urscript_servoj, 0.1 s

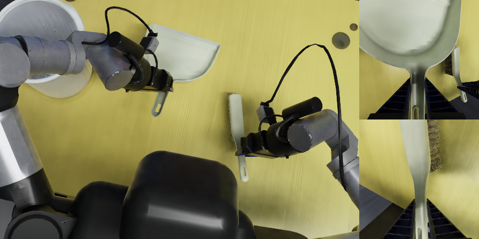R joints -31 -65 40 -110 -90 71 -61, 250 -166 94, -12 48 -87, 9 -87 -49, 22. L joints 68 161 55 -107 123 19 45, 378 70 159, 14 -44 -89, 0 -90 44, 26. Camera 80 -23 1300, 19 4 -98, 19 -98 0
servoj([-0.5379, -1.1263, 0.6915, -1.9115, -1.5759, 1.2365, -1.0686]) # right
rq_move(201) # right
servoj([1.1900, 2.8128, 0.9577, -1.8664, 2.1512, 0.3261, 0.7831]) # left
rq_move(191) # left

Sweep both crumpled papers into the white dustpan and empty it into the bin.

servoj([-0.5341, -1.1233, 0.6943, -1.9082, -1.5712, 1.2331, -1.0715]) # right
rq_move(255) # right
servoj([1.2034, 2.8254, 0.9543, -1.8593, 2.1461, 0.3138, 0.7865]) # left
rq_move(255) # left
